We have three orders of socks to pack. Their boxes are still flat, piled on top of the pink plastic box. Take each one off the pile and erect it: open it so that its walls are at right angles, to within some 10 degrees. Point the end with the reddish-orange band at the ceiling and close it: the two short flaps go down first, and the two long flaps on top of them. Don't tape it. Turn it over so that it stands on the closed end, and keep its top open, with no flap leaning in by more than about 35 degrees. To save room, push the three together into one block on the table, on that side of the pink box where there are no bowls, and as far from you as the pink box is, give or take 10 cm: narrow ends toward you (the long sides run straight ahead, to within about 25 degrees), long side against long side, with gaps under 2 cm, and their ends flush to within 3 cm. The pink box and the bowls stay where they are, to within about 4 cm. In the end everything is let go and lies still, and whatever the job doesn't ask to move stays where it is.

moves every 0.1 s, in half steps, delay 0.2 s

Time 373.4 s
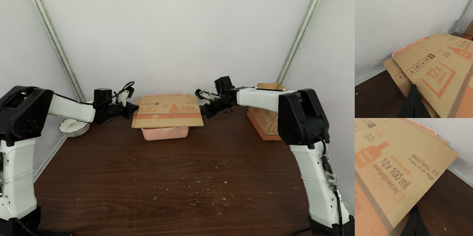C540 R530629413448572546567500575000 L450621418558537573578500437000

L515510489496506498500
L515510489496506498500
L515508489496506498500
L513508489
L513506489
L511506489
L510506491
R496502498 L510506491
R496502498 L508506492
R496502498 L508506492
R496502498 L508506492
R496502498 L506506494
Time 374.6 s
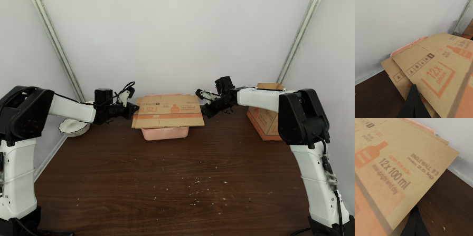C540 R531629414449572546567500574000 L450621417559537572577500437000

R494502498 L506506494
R494502496 L506506494
R494502498 L504506494
R494502496 L504506494
R494502498 L504506494
R494502498 L504506496
R496502498 L504506496
R490480497498490500500 L504506496
R484458497498482500500 L504506496
R471432492496496496500 L504506496
R461420484492510492500 L502506496
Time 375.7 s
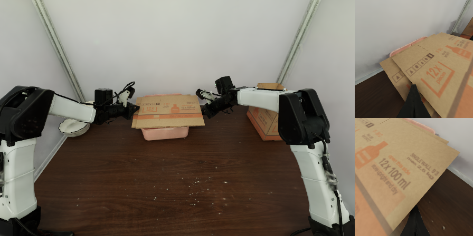C540 R531628414449573546566500575000 L451621417560536571577499436000

R448430471488526493500 L500504498
R438438465485538491500
R452466471485538491500 L496502502
R473488482489546491500 L485494511508490498500
R500504502494550492500 L467488520514482493500
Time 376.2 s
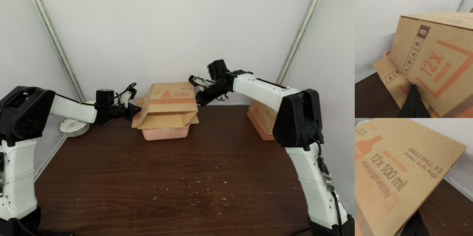C540 R515607409449572548569500573000 L456622414565537567572497431000

R511506513498552494500 L461484522518480491500
R521500523502546494500 L463482524518480491500
R517496523504538496500 L463472526521486487500
R517496523506528496500 L464464528525492483500
R517498523506524496500 L464458528527496482500
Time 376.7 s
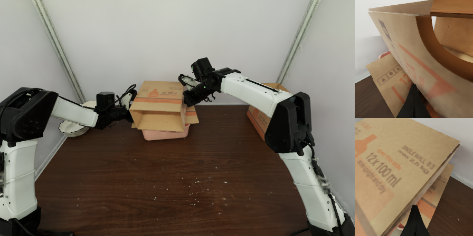C540 R509606405457573552579503562000 L456621413566530569573497431000

R517500521506518496500 L464460528525496487500
R511500519508516496500 L461462526522494491500
R505500518508514498500 L461464526520490493500
R501500518510512499500 L461464524520488493500
R497500518510512499500 L461464524518488493500
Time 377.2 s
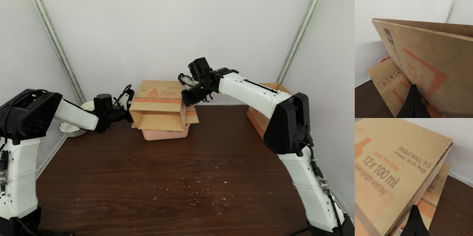C540 R508606405461573555582502557000 L456620413571520568570495429000

R495500518512512501500 L463464524518488495500
R499502518510512499500 L467464524518488495500
R503504518508510500500 L471466524518490497500
R505498516508510500500 L473464522518490497500
R507498516508508500500 L475464521516490499500
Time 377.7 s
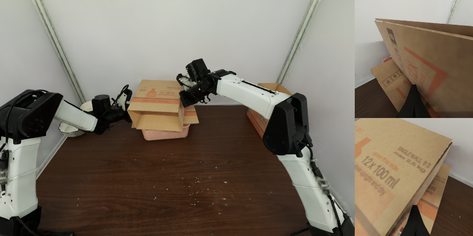C540 R507606405461572558583501555000 L454619414570518569571494429000

R507498516508508500500 L475466521516490499500
R507500516506508500500 L477466519514490499500
R509496514506508500500 L479468517514492499500
R511496511504508500500 L483474515510492499500
R513498509502506498500 L487480513508494500500
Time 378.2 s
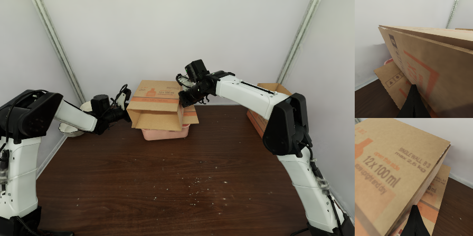C540 R506606406461571559584500555000 L453618415570515570571496430000

R514500507 L491486511504494500500
R514500505 L490490509
R512500503 L492494506
R512500503 L492496506
R510500503 L496496504
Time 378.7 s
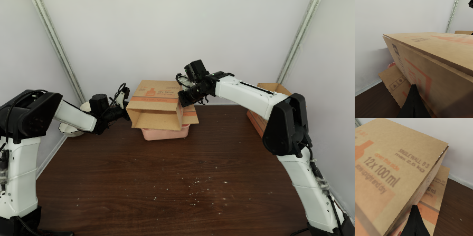C540 R506606407462570561584500554000 L452616415569512571572498431000

R508500502 L498496504
R506500502 L500496502
R504498500 L500496502
hold
R500496500
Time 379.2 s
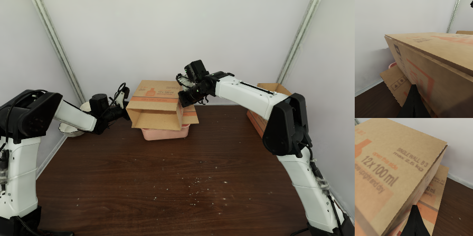C540 R506607407463570561585499553000 L452615416568511572573498432000

R498494502
R498496502
hold
L500496500
R500506500 L500494500
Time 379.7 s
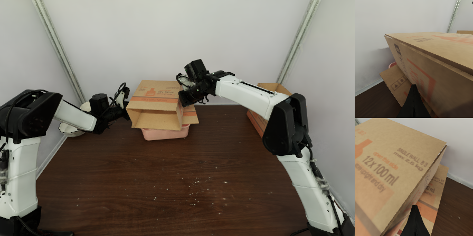C540 R506605407463570561585499553000 L452616416568512572573498432000

R500506500 L500494500
R500506500 L500496498
R500506500 L478480493
R500506500 L455464487
R506506500 L444454463
R514506499 L444458437
R520506499 L464480424496506502500
R539504488496502498500 L479502413492508502500
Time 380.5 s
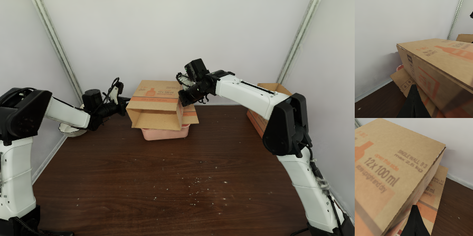C540 R506605407463570561585499553000 L444608416566509575575499434000

R555488477494504498500 L483516409492506502500
R566468466494506498500 L478524399490504503500
R551448473 L486522423494504502500
R534444458506496508500 L491518438496488496500
R521454443513490509500 L499522450496474492500
